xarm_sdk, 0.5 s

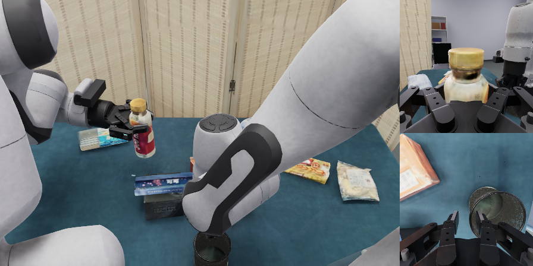R 265 -8 85, 0 0 -100, -100 -9 0, 30. L 473 153 240, -17 -98 -5, -99 17 0, 42. Camera -186 32 774, 76 -1 -65, 0 -100 3
right.set_servo_cartesian([264.8, -8.4, 85.0, 180.0, -0.1, -85.0])
right.set_gripper_position(300)
left.set_servo_cartesian([473.4, 152.8, 240.3, 175.9, -86.9, -95.6])
left.set_gripper_position(420)

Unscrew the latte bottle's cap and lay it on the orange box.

right.set_servo_cartesian([296.2, 21.8, 226.5, 179.8, 0.0, -83.3])
right.set_gripper_position(495)
left.set_servo_cartesian([473.1, 152.7, 240.5, 174.2, -86.9, -94.0])
left.set_gripper_position(23)
